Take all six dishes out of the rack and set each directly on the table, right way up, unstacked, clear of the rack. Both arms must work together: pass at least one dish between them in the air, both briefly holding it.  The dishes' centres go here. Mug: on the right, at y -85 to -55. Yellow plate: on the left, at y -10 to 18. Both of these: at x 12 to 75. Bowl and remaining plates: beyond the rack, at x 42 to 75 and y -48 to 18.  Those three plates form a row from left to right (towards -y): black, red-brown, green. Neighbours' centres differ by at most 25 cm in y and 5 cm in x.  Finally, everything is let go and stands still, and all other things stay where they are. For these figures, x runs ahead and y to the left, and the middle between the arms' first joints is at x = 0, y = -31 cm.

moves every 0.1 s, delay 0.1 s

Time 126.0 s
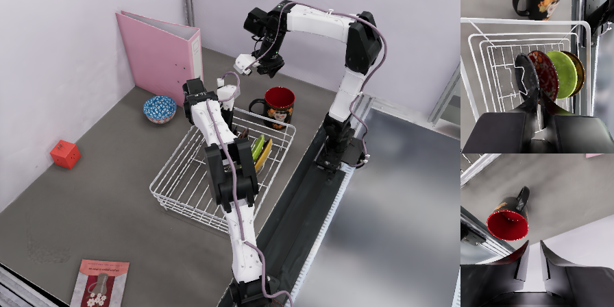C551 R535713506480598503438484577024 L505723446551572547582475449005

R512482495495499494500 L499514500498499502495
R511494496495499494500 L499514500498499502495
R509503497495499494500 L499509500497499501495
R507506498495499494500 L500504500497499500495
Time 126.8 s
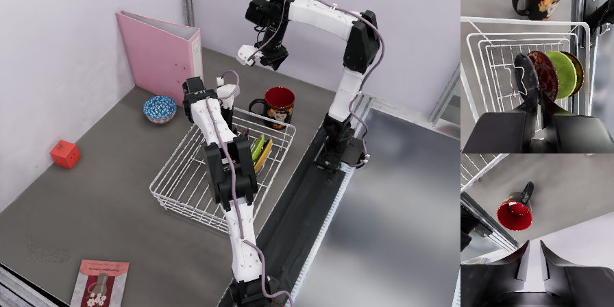C551 R537707505484599501438489578023 L505723446552573545582472450005

L512444491503500492495
R499499499 L515436490507501492495
L513445492508502494495
L513438491510502494496
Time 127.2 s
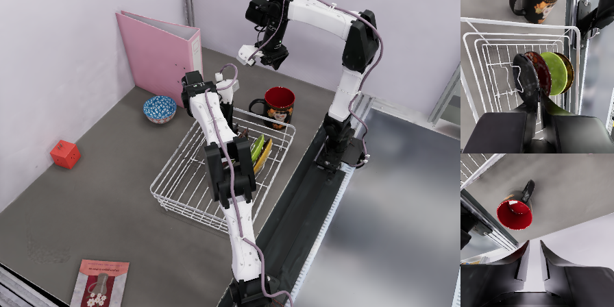C551 R538707506484599500437490577023 L506718445554573542582467453005

L514433490513503494496
L514430490515503494496
L514432491515503494496
L514431492516503494496
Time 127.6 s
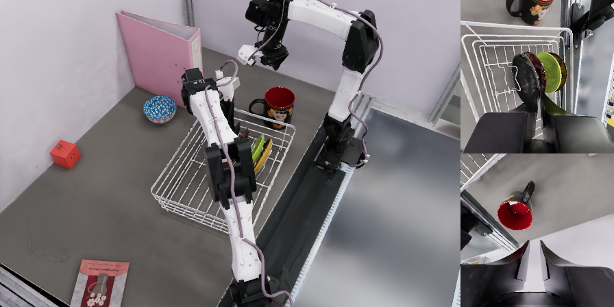C551 R538707505484599499437490577023 L508714444556572541581465453004

L513433493516503495496
L512435494517503495496
L512435493517503495496
L510441494516503496496
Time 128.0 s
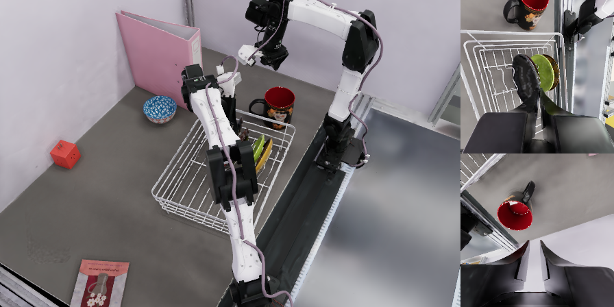C551 R538707505484599499437490577023 L510708442558569543579463452004

L508447495515503497496
L507450496515503498496
L507452496514503498496
L507452496514503498496
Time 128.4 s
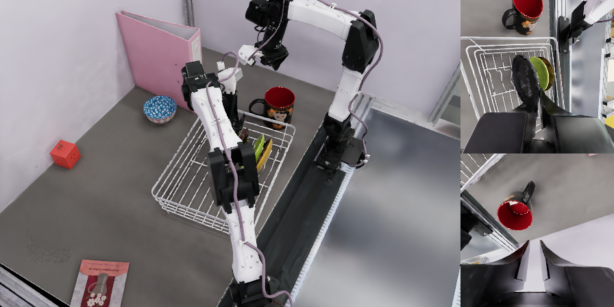C551 R538707505484599499437490577023 L511704442560567545579463450004

L506454496514503498496
L505456496513503499496
L505458496513503499496
L506458496513503499496
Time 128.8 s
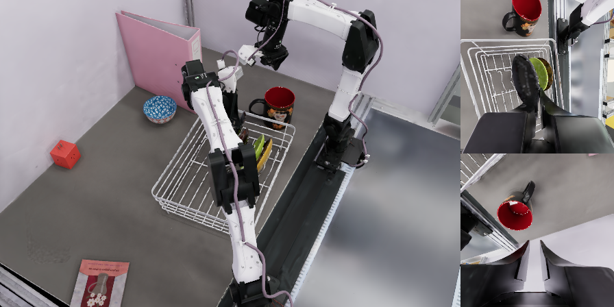C551 R538707505484599499437490577023 L511703442560566546578464450004

L506460495512503498496
L506462495511503498496
L505471496509502499496
L503486498505502499496
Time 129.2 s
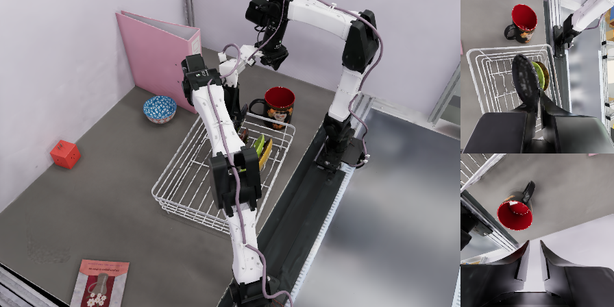C551 R538707505484599499437490577023 L512696441561562550578467446004

L501502499
L499512502
L497514503496500500496
L497514503496499500496
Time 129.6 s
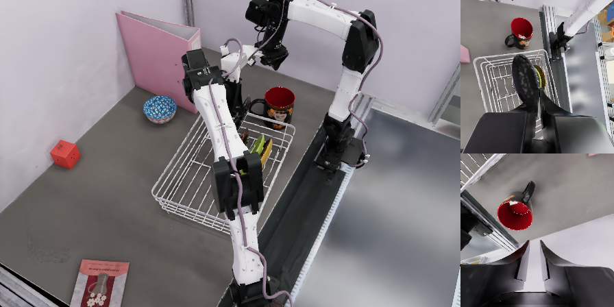C551 R538707505484599499437490577023 L513689440562558553576471442004

L498513503496499500496
L498512503496499500496
L498511502497499500496
L498508501
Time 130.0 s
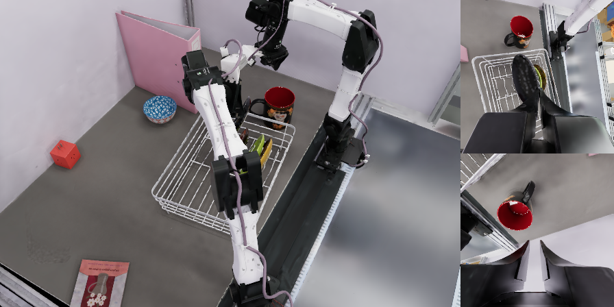C551 R538707505484599499437490577023 L513690441562558552576470443004

L498504500
hold
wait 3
L489497497501497505496
L480494494502494509496
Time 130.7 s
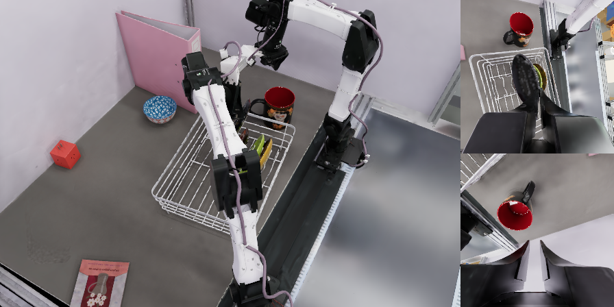C551 R538707505484599499437490577023 L513692441562559551576468443004

L468491489504491514496
L459487485506489518496
L454482481508489521496
L452475481510489524496
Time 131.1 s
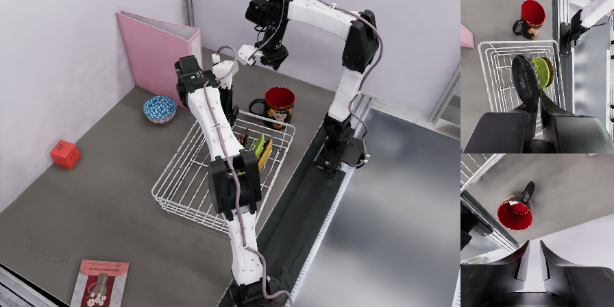C551 R538707505484599499437490577023 L505695438552566554583474451004

L452476482509489524496
L452481483507489524496
L451488484505489523496
L449493484504489523496
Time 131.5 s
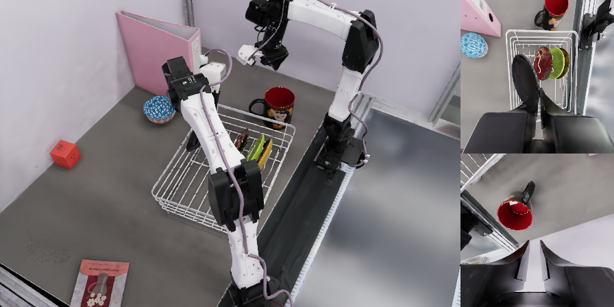C551 R538707505484599499437490577023 L491692433533572561591491460004

L449495484503489522496
L449494484503489521496
L449493485503489520496
L450494486503489520496
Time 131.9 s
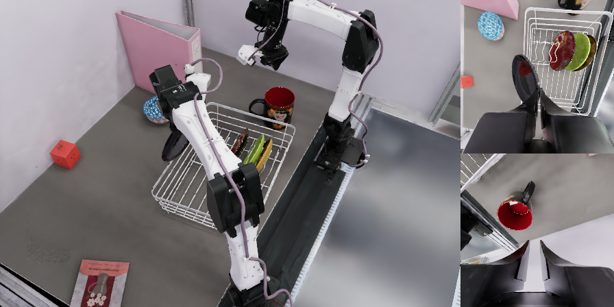C551 R538707505484599499437490577023 L478696427516578560596503471004

L450495485502489519496
L450496486502489519496
L450495486502489519496
L449496485501489519496
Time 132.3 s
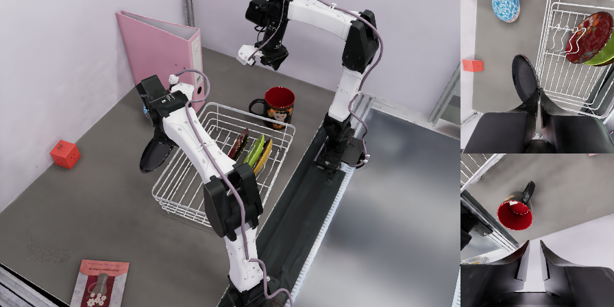C551 R538707505484599499437490577023 L465701422501582558597512481004

L450495485501489519496
L449494485501489519496
L449496485500489519496
L449497485500489519496
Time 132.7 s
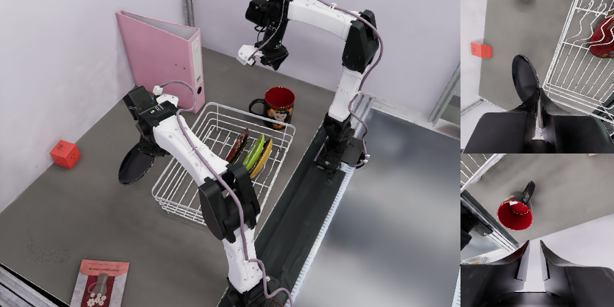C551 R538707505484599499437490577023 L452706417487583554597521491004

L448498485499489519496
L448500486499489519496
L446502486498489519496
L446505486498488518496
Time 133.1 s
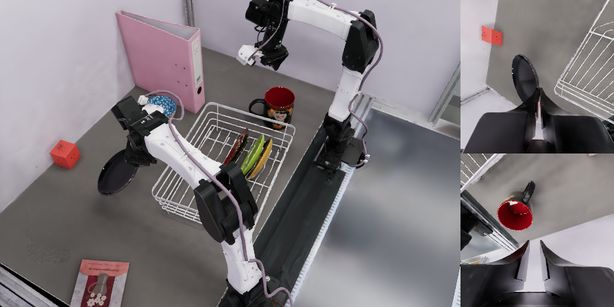C551 R538707505484599499437491577023 L441710411473583549595531500004

L445508486497488518496
L445510485496488517496
L445510485496488518496
L444509484496488518496
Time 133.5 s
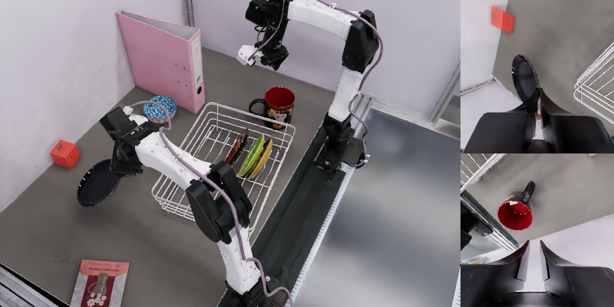C551 R538707505484599499437491577023 L428715406461582543591540509004

L444508484496487519496
L444507483496487519496
L444506483496487519496
L445506482496487519496
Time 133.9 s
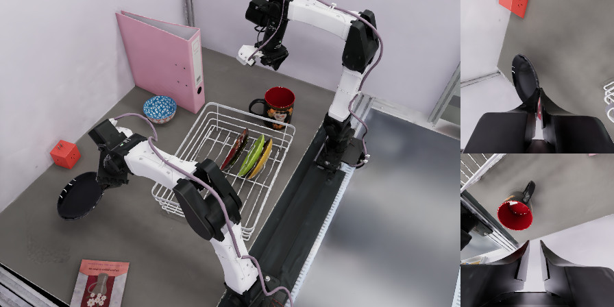C551 R538707505484599499437491577023 L416722401450579534586548516004

L445506481496487520496
L446506480496487520496
L447507480496487520496
L447506480496487521496
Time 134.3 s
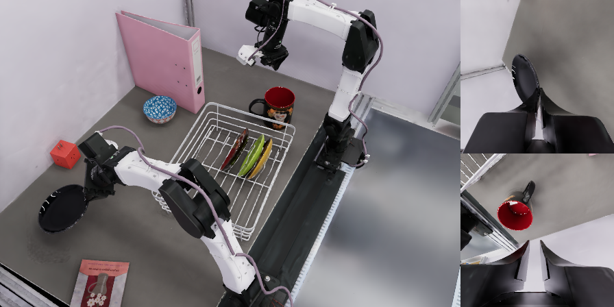C551 R538707505484599499437491577023 L404729396439575526579557522004

L448507481496487521496
L450508480496486521496
L453511481496487520496
L456513482496488520496
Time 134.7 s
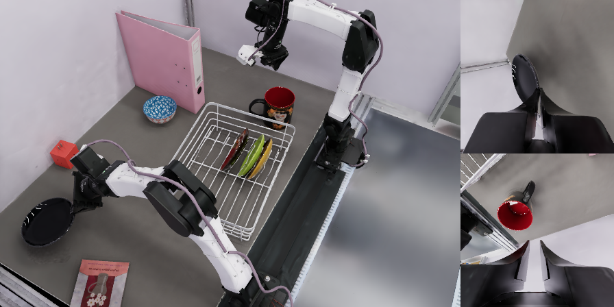C551 R538707505484599499437491577023 L393738391430569517571565527004

L466503486497490517496
L474504490498492515496
L480501493499494514496
L482502495499494513496
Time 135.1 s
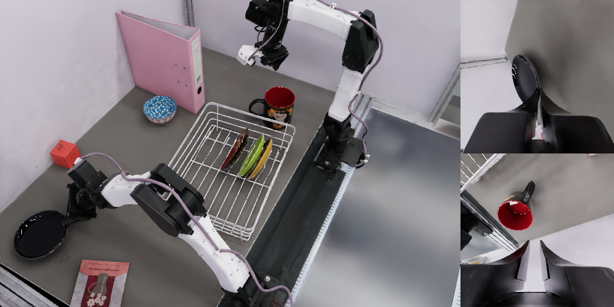C551 R538707505484599499437491577023 L386747388425565511565570529004

L484499494499495512496
L486499494499495510496
L488497494499495510496
L488497494499495509496
